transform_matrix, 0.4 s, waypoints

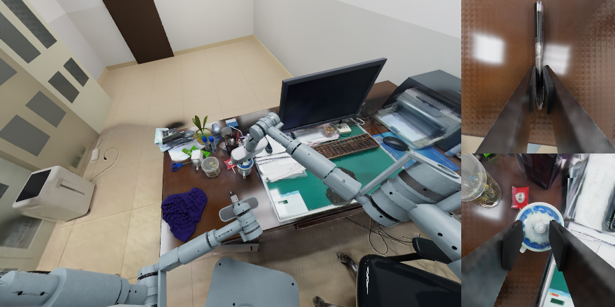R 687 113 118, 26 21 -94, 65 -76 1, 36. L 478 119 3, 26 18 -95, 55 -84 0, 10. Base. Head 14 54. Camera 261 12 777, 56 22 -80, 21 -97 -12
right matrix: 0.717 0.648 0.258 0.687 0.612 -0.762 0.212 0.113 0.334 0.006 -0.943 0.118; gripper: 0.036
left matrix: 0.793 0.549 0.264 0.478 0.520 -0.836 0.176 0.119 0.318 -0.002 -0.948 0.003; gripper: 0.010
base: 0.000 0.000 0.000
head: 0.248 0.948

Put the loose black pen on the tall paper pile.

right matrix: 0.750 0.605 0.268 0.665 0.569 -0.797 0.205 0.075 0.337 -0.001 -0.942 0.177
left matrix: 0.780 0.567 0.264 0.493 0.537 -0.824 0.182 0.125 0.320 0.000 -0.947 0.069; gripper: 0.000
base: 0.000 0.000 0.001
head: 0.247 0.945
